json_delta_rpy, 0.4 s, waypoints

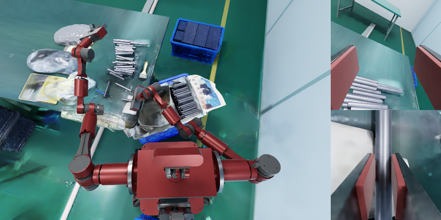R 489 267 26, 24 45 -86, 96 -24 15, 14. L 894 426 309, 92 -30 -25, -16 -88 44, 50. Camera 1 35 1124, 35 0 -94, -3 -100 -1

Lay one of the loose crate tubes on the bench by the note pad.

{"right": {"position": {"x": -0.2, "y": -0.1, "z": -0.2}, "rotation": {"roll": 0.1, "pitch": 0.3, "yaw": 0.0}, "grip": 0.32}, "left": {"position": {"x": 0.0, "y": 0.1, "z": 0.1}, "rotation": {"roll": -0.1, "pitch": 0.4, "yaw": 0.2}, "grip": 0.56}}
